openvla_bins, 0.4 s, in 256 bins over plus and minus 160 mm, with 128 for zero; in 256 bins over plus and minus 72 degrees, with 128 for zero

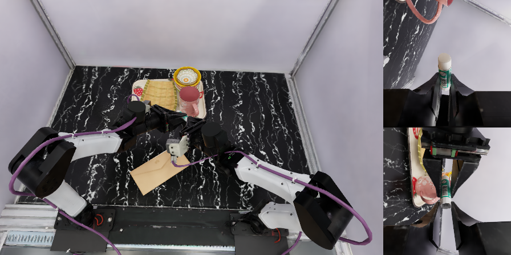R -10 -20 813, -65 -43 63, -8 -79 -61, 18. L -36 -39 839, 77 -31 56, 4 -84 -54, 18. Camera 870, 2 -52 -86

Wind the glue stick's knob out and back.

128 128 128 139 137 117 0 128 128 128 128 128 128 0
